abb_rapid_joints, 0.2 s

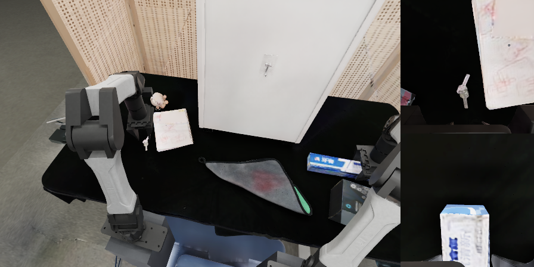R joints -24 129 102 -56 11 62, 409 -427 26, 5 -23 -97, -100 -6 -4, 71. L joints 18 105 78 -56 0 -1, 302 351 72, 10 4 -99, 34 -94 -1, 39. Camera -114 -3 725, 59 18 -78, 28 -96 -1
T_ROB_R: MoveAbsJ [-24.2,128.5,102.1,-55.6,10.6,62.0], vmax, fine, tool0;
T_ROB_R: g_MoveTo 71.3;
T_ROB_L: MoveAbsJ [18.4,105.3,78.0,-56.1,-0.4,-1.2], vmax, fine, tool0;
T_ROB_L: g_MoveTo 39.5;

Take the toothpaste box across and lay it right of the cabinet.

T_ROB_R: MoveAbsJ [-24.3,128.6,103.7,-57.0,10.3,61.9], vmax, fine, tool0;
T_ROB_R: g_MoveTo 74.0;
T_ROB_L: g_MoveTo 40.9;
